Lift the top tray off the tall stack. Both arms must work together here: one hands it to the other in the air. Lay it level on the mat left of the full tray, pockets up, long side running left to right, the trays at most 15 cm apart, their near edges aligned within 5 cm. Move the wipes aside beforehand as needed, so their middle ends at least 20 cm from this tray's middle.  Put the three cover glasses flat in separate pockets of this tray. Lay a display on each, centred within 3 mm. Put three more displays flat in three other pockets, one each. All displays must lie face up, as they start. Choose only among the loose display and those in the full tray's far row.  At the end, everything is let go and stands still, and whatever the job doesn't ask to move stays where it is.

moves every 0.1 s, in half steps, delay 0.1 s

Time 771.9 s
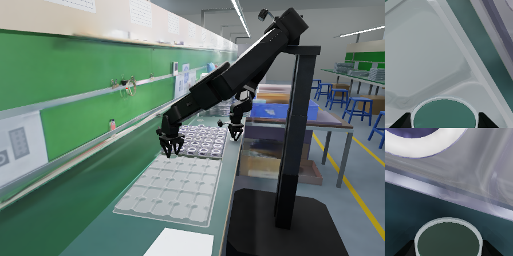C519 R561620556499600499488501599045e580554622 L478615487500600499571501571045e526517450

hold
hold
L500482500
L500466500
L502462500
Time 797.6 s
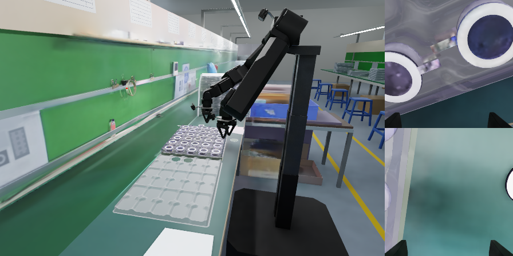C519 R523609610500600497499503600057e578528654 L548609538500600498559502581059e537545470

R473496566505510503500 L519490553
R479502560504508501500 L514496540501500504500
R482506552 L515502538497494505500
R475504559504508501500 L529502553
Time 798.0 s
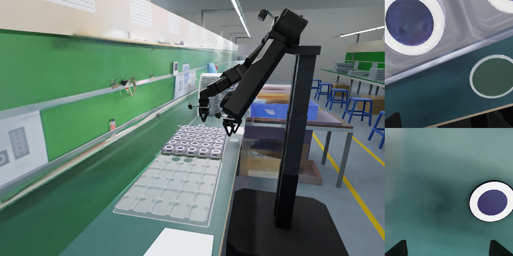C519 R519610619500600497501503600057e577526655 L556609547500600499558501582059e538548481

R478498544504508501500e500498502 L520498542
R487508532 L507512521500498502500
R493518524 L501524512
R502526518 L511528512e513510520
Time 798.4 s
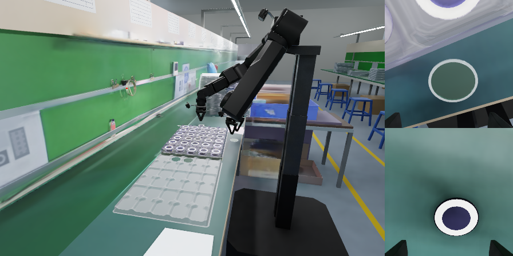C519 R515610626499600499504501600057e577526655 L560610554499600500558500581059e539551489

R503520505 L507514513e505504519
R505518497 L496512507
R505518495 L490516500
R509522494 L494520499
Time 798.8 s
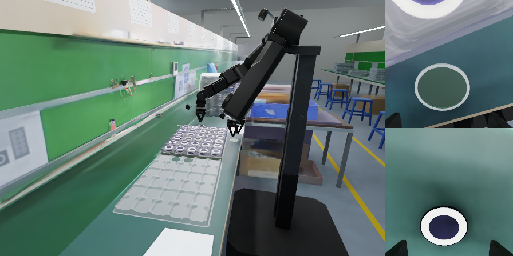C519 R514613628499600500505500600057e577526654 L562613556499600501558500581059e541552491

R509522496 L498518499
R509520496 L496518499
R507518496 L496516499
R507516496 L496514499
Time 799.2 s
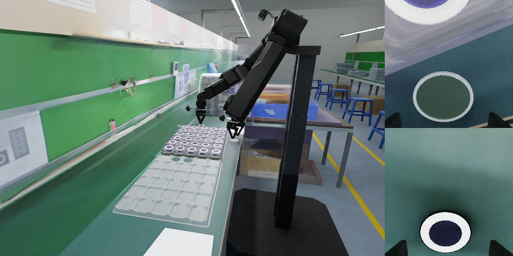C519 R515615628499600499505501600057e577528654 L562616556499600500558500581059e543553490

R507514496 L496508499
R505508497 L496504501
R505506497 L496502501
R505506497 L496502501
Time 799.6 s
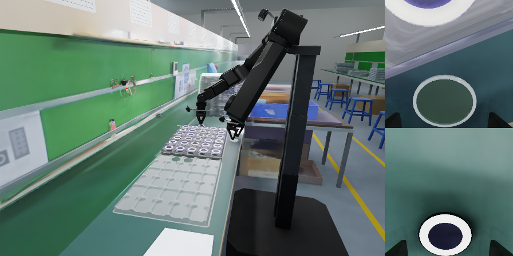C519 R515616628499600499505501600057e577528653 L562617556499600500558501581059e543554490

R505506497 L496500501
R503506497 L496502501
R501502498
hold
hold
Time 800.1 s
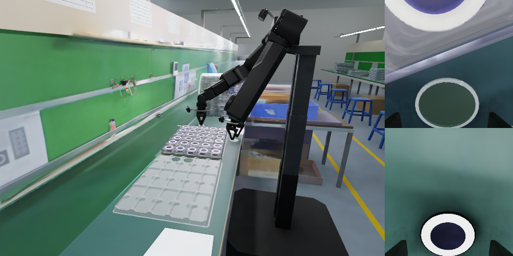C519 R516617627500600499505501600057e577529653 L561618555499600500557501582059e544554490

hold
R500504500 L502502501
R502508500 L502506501
R504512499 L502510501
R504512499 L500510500
R502510501 L500510498
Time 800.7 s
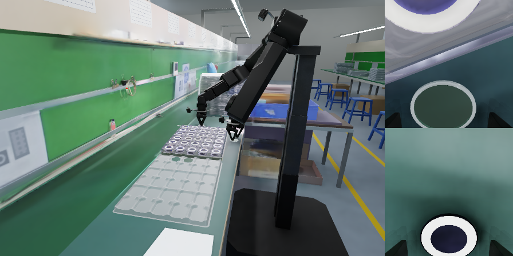C519 R516618627499600499505501600057e577529652 L561619556499600500557500582059e544555490

R502510501 L500510500
R502510501 L500510498
R504512501 L500510500
R502508501 L500506498
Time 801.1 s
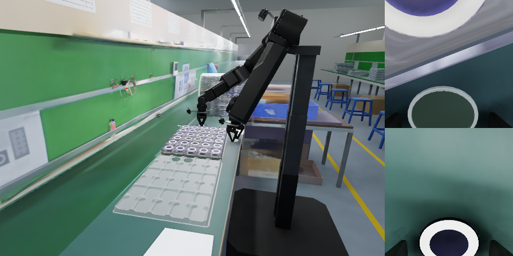C519 R516620627499600499505501600057e577530652 L562621556499600500557500582059e545555490

R500506502 L500504498
R500504502500500500477 L500504498498498500482e512506497
R500504502500500500477 L500504498498498500482e512506497
R501504494500500500489 L501506498500498500491
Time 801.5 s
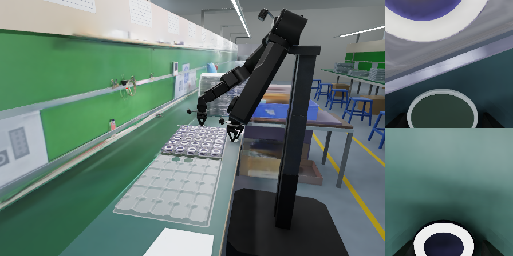C519 R516621628499600500505500600042e577530652 L561621556499600500557501582048e546556490

R503504497 L499504496
R503504495 L499504496
R503502495 L501504496
R503502497 L499504496498502500506
R503502495 L499504496
R503502495 L499504496
R503502495 L499504496
R503502497 L499504496
R501502496 L499504496
R503502497 L499504496
R503502497 L499504496
R503488495 L499490496
R503472495 L499474496
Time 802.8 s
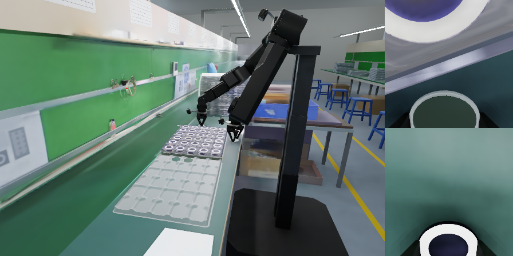C519 R516621628499600500506500600038e577530652 L562621556500600500556500583045e546556490

R505446497 L493444496
R497420497 L480416501503504505500
R508428490499496506500 L457426485508506506500
R510440475500496508500 L449452461506508507500
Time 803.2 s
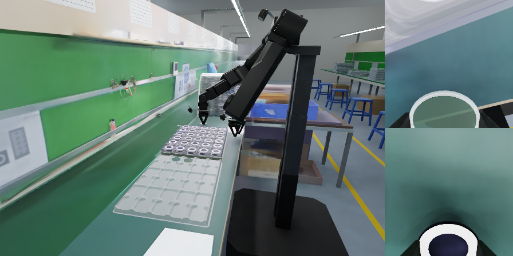C519 R520614623502600499505501600038e578529653 L563611555502600499557500582045e542553490

R514462472499496506500 L459478450
R520476464499494504500 L453482458501504504500
R533488465 L453484458505506503500
R540490451500494502500 L436486439503502505500
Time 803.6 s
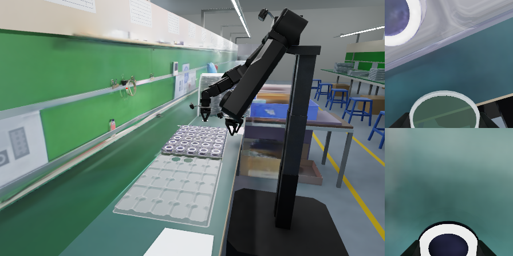C519 R523609615500600499503501600038e579528655 L557608546502600499560500580045e537548481

R523488468499494502500 L452490454e476466452
R521488466 L456486463e477464462
R523488458501498504500 L451480467503508505500
R536492434499492502500 L444486437
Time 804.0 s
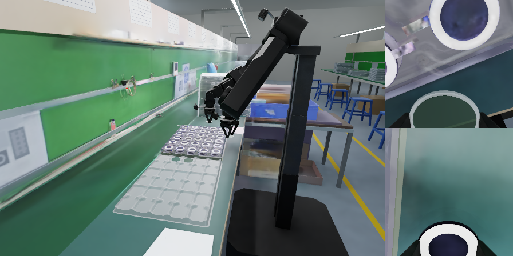C519 R529609609500600501502499600038e581531654 L550608537502600500562499579045e535543470

R524492445496492501500 L450490452499498506500
R519488452496494501500 L452486464501500506500
R520486456501498504500 L452484464503506503500
R534490436497494503500 L434484440501502506500
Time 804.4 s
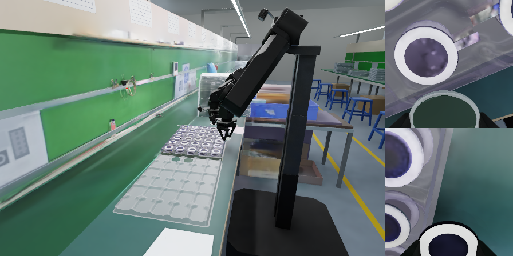C519 R535609599500600501500499600038e580534651 L545609528503600500564499577045e534537460

R525492449494492501500 L445486451499498506500
R520492456497494503500 L451488458498500507500
R521490458 L449490459501506506500
R535490432498494500500 L431488434499502506500
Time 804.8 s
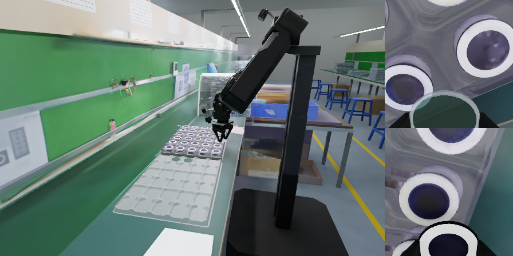C519 R541609590499600501497499600038e580538647 L539608520503600501566497575045e535531451

R526492446496492499500 L441490442496496507500
R518490457497494503500 L444490454496498509500e509474467
R521490460 L447490459501504506500e510472465
R536492434498494500500 L437492435498500507500
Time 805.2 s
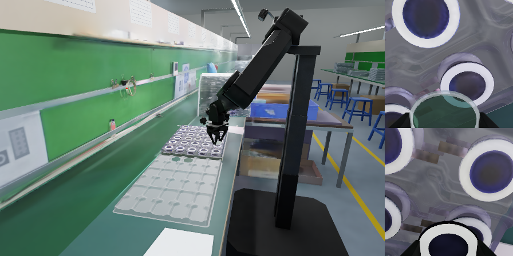C519 R547609580500600502495498600038e578542641 L530607511501600502568498573045e536525443

R524492447496492501500 L454498437493496504500
R519492458497494503500 L455494449497500503500
R520494464 L448488455501504504500
R535496440498496500500 L430486430496500509500
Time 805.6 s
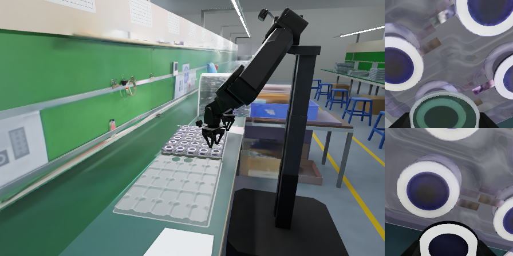C519 R552610570499600502492498600038e576545634 L525608502503600502570497572045e537520437

R524492453496494499500e482506469 L441488442494498508500
R514496466496496501500e487502479 L449490450495500505500
R507500478 L448490455
R509500469499498502500 L439488441498500507500
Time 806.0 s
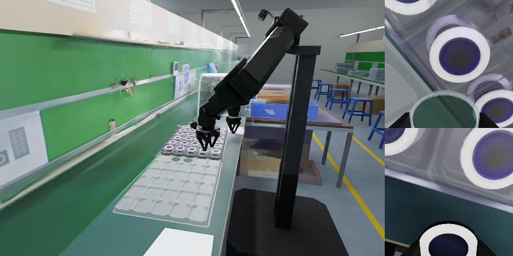C519 R559611561501600500489500599038e574548627 L518608492503600501571497570045e538514433

R508500473 L443488444496498507500
R504516493 L457498459496498507500e509492487
R497526503 L466506471e507500494
R497528505 L476512469497500503500
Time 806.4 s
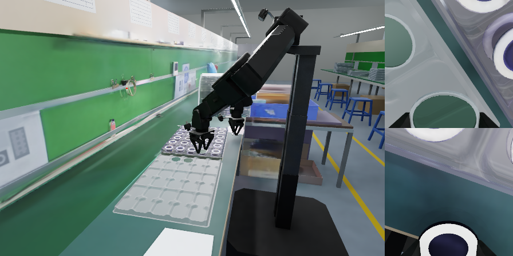C519 R562612555500600499487501599038e574550623 L510608484500600501571499571045e539511430

R491514504 L493512473
R487510507 L500512484
R485510508 L506516492
R490514509 L508520492
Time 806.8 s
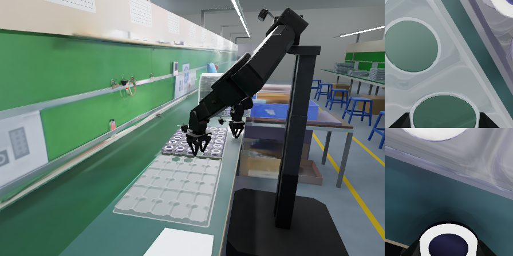C519 R562616555500600499486501599038e577552622 L507609481499600500570500571045e539511430

R489514507 L509520496
R489514507 L508518498
R489512507 L507518496
R492508508 L507514494
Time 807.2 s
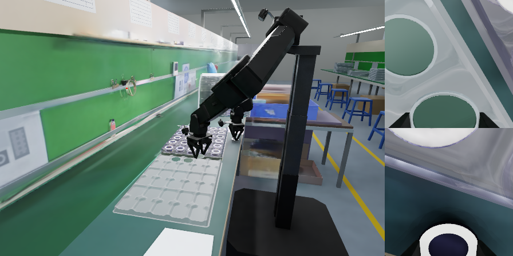C519 R562619555499600499486501599038e578553621 L508612481499600500570500571045e539513431

R490504509 L505508495
R489500507 L503504495
R489498507 L503504495
R489496507 L503504497
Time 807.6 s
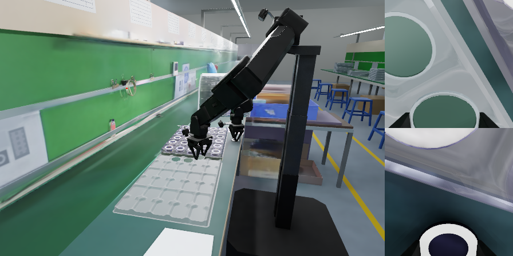C519 R562620555500600499487501599038e579554621 L509613481500600500570500572045e539513431

R489496507 L503504495
R490498509 L504502499
R491498506
R494498508
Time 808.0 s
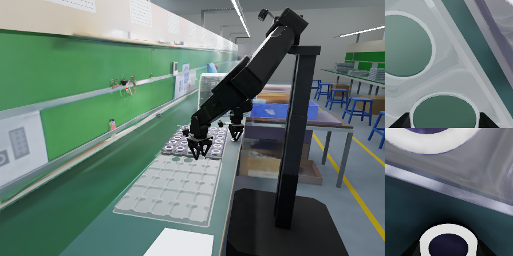C519 R562620555500600499487501599038e579554621 L509614481499600499571501571045e539514431

R496500507
R498500507
R497500505
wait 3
L504502499
L505506497
L505508497
L501506498
L500508498
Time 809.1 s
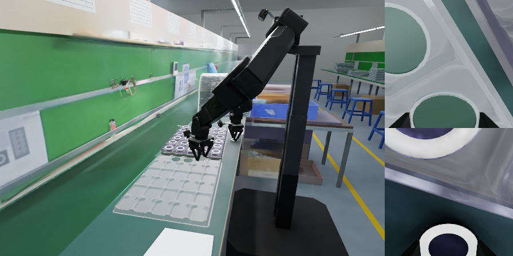C519 R561620555499600499488501599038e579554621 L510615480500600499571501570045e540514431

L500508498
L501510498
L500508498
L499508496
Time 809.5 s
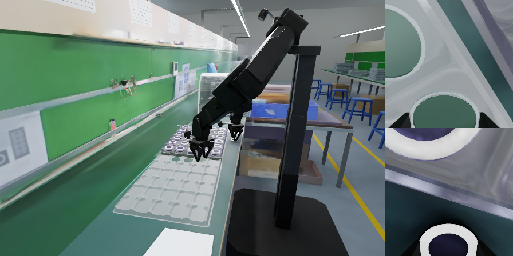C519 R561620555499600499488501599038e579554621 L511616481500600499571501570045e540515432

L499508496
L499506496
L497502497
L497500497
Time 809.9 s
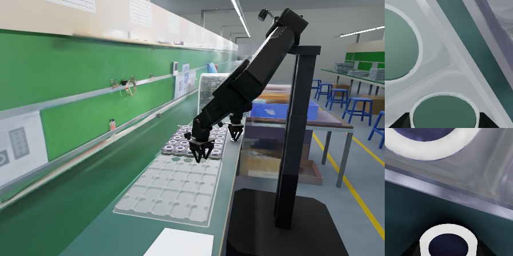C519 R561620555499600499488501599038e579554621 L511617481500600499571501570045e540516432

L497500497
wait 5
R500500500500498500520 L498500499500500502514
R500500500500498500520 L498500499500500502505
R500500500500498500511
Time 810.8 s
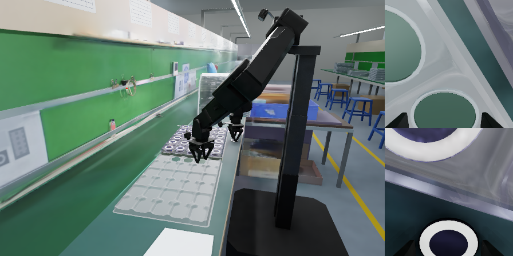C519 R561620555499600499488501599051e579554621 L510617481499600499571501570052e540516432

hold
hold
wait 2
R500490502 L500494500
R500482502 L496488501
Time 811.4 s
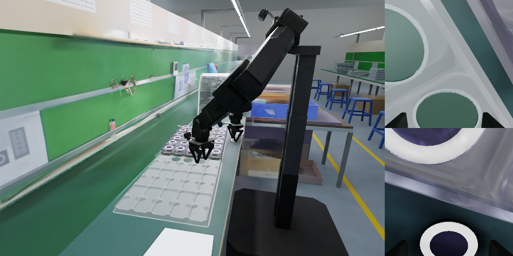C519 R561620555499600499487501599057e578553621 L510618480499600499571501570051e540516432

R500464500 L495474503
R503450497 L492458502
R497444503497498505500 L503446520
R493446514 L506436542503498503500
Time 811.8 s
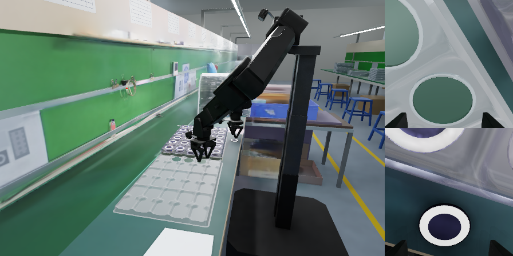C519 R561613556500600500488500599057e575551622 L513615479501600497571501570051e540514431

R492460529499500504500 L517450570507500504500
R488470536499502506500 L521470579507498504500
R491476539 L531484577507498502500
R493482524 L524492564506502501500
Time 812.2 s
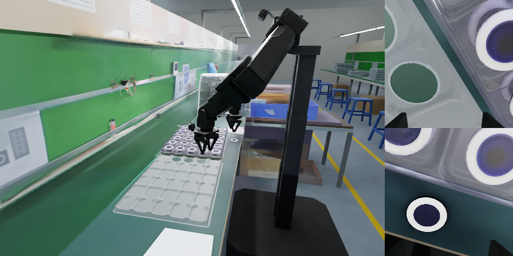C519 R559607561498600500489500599057e572546627 L517608488499600497568503574051e540514431

R487484530498502507500 L534496558
R483484539498504507500 L534498558502498501500e504540524
R483484558499506506500 L551500576e505550532
R485488543499504504500 L542498562507500496500
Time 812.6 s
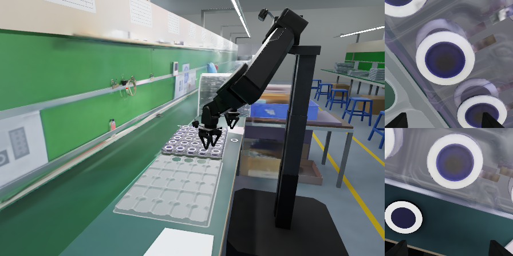C519 R556605569495600500491499600057e574544634 L523608498499600497567503574051e539520435

R484486537497504505500 L528492557
R481484542498504507500 L528494559502496501500
R481484558499506506500 L544498574
R487488542 L544500562505502497500
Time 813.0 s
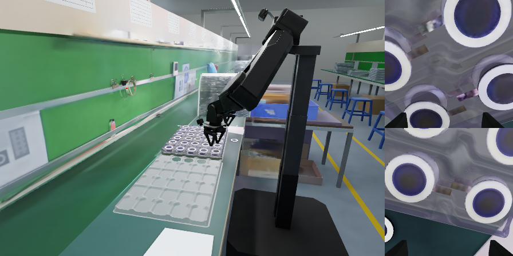C519 R552603577491600500494499600057e578541641 L528608508498600498564503577051e539527441

R485486539499504504500 L537498553
R481484540498504507500 L535498553500498502500
R477482559499506506500 L548498571504498499500
R488488544 L543498560505502497500
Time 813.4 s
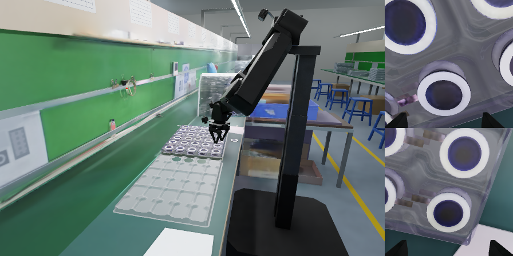C519 R548601586488599500496499600057e581537648 L535608518498600498562503578051e538534449

R485486541499504506500 L535498551
R481484542498504507500 L535498551500496500500
R479484558499506506500 L548498571
R488490544501504504500 L536500555
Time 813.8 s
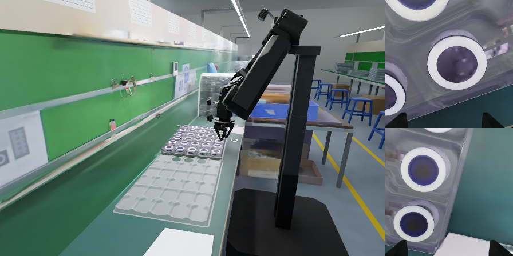C519 R544599595485599500499500600057e586534654 L542608529498600499561502579051e538540459

R487490542501506504500 L533502544502500500500
R482488545499504506500 L533502545498494500500
R476486563502508508500 L549504568e491522584
R485492551503506503500e530488522 L534500556504502499500e487510567
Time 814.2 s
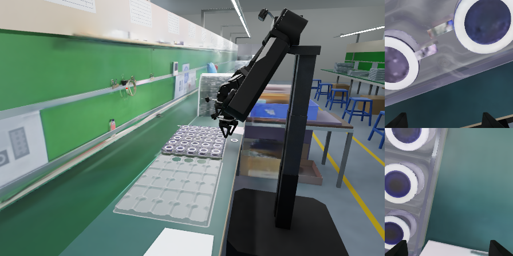C519 R541597602482598499501501600057e590530659 L550608539499600499559501581051e539546470

R483492547501506504500e527490518 L520500542500500502500
R484494553499506506500 L507496548499494506500
R490498568503508503500 L525498570501498504500
R498502550502508500500 L517496554
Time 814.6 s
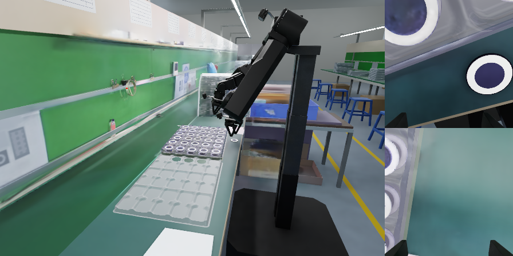C519 R535594611477597500503501600057e594527663 L559609548500600499557500582051e539549481

R495500540500506502500 L502508526
R491498539 L494518510
R494498551502506501500 L499520515
R493498547504508501500 L509516519
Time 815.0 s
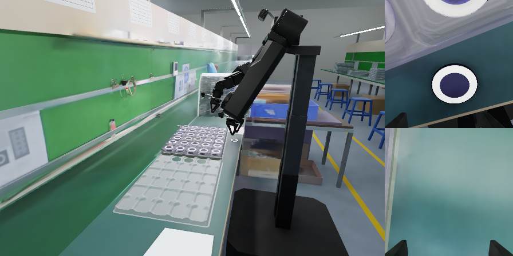C519 R533593618475597500505501600057e597524666 L560611554499600500557501582051e540551489

R498500525 L507508513500498500500
R498500519 L499512504
R496498519500502502500 L497516503
R495496524 L499518502
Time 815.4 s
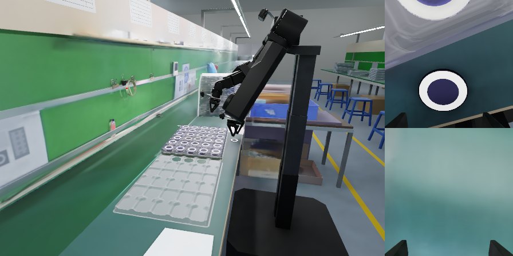C519 R532594622475597501507501600057e598523667 L562613556498600500558501582051e542553491

R497496523 L497516503
R498496519 L497514503
R494496520 L499514502
R494496520500502502500 L499512502
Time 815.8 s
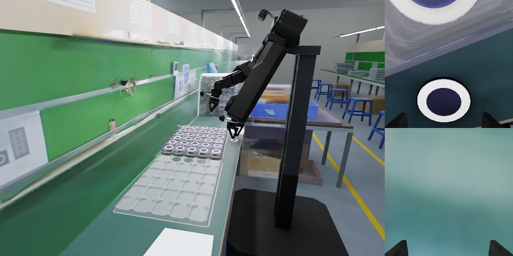C519 R531593624475597501507501600057e599522668 L561616555498600500558501582051e544554490

R498496517 L497506503
R501498514 L497502505
R502498510 L497500505
R502500508 L499498506
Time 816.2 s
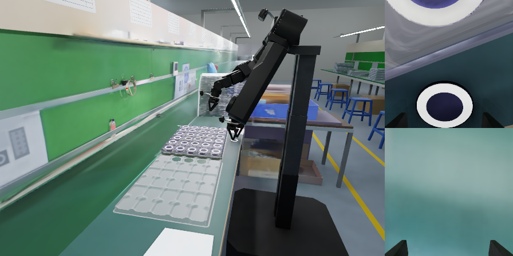C519 R531593626474596501508501600057e599521668 L561618555498600499557502582051e545555490

R502500508 L499498504
R502500508 L499498506
R503500505 L499500504
R503500503 L499500502
hold
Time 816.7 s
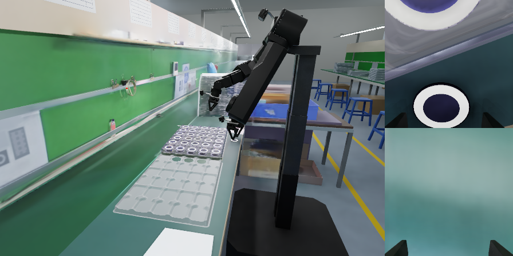C519 R531593627474596501508501600057e599521669 L561617556499600500557501582051e545555490

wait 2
L499504496
L500506492
L502510491
L502512493
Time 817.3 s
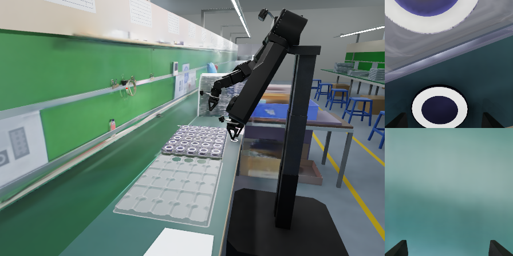C519 R531593627474596501508501600057e599521669 L561618556499600500557500582051e545555490

L501512494
L499512494
L499512494
L498512492
